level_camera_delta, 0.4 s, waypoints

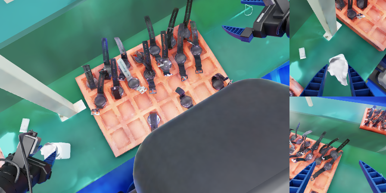R 275 659 402, -64 60 48, 60 1 80, 102. L -298 752 1, 15 88 46, 95 0 -31, 43. Camera 897, 0 97 22, 100 0 0

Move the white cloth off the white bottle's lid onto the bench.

L500494500500500500457
